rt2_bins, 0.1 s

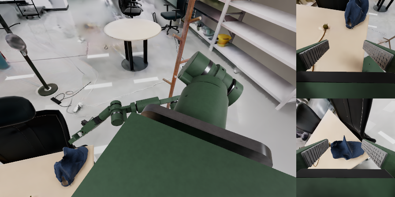R 605 -237 928, 58 49 -65, 10 -84 -53, 85. L 393 101 881, 61 -40 -69, -56 -83 -2, 85. Base. Head -65 47. Camera 75 -57 1684, 29 -63 -72, -90 -43 2

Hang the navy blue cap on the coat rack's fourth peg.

0 130 128 125 128 128 128 52 128 128 128 128 128 128 0 128 128 128 128 128
